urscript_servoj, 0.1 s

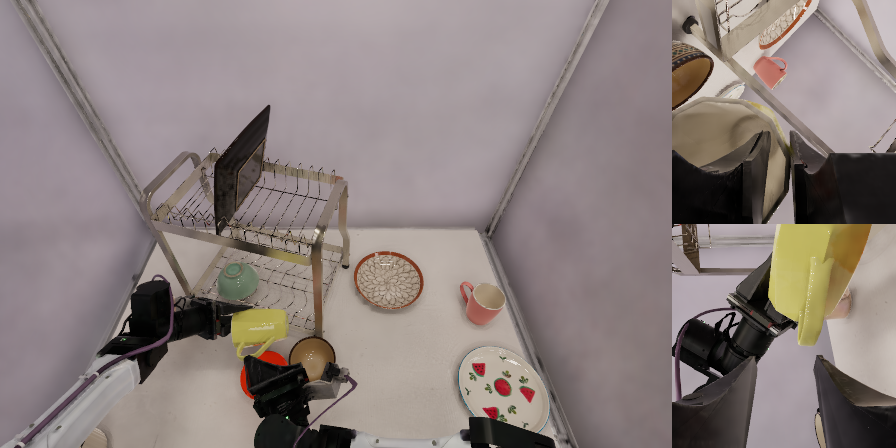R joints 80 91 49 24 57 101, 196 103 219, 92 37 -16, -12 -13 -98, 41. L joints -4 73 43 -4 39 -100, 330 158 191, 58 -63 -52, 70 4 72, 13. Camera -51 -56 877, 69 1 -72, 1 -100 0
servoj([1.3915, 1.5849, 0.8637, 0.4186, 0.9903, 1.7548]) # right
rq_move(135) # right
servoj([-0.0682, 1.2775, 0.7497, -0.0697, 0.6862, -1.7537]) # left
rq_move(218) # left

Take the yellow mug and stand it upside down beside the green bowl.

rq_move(134) # right
servoj([-0.0615, 1.2545, 0.7671, 0.0183, 0.7062, -1.7774]) # left
rq_move(255) # left
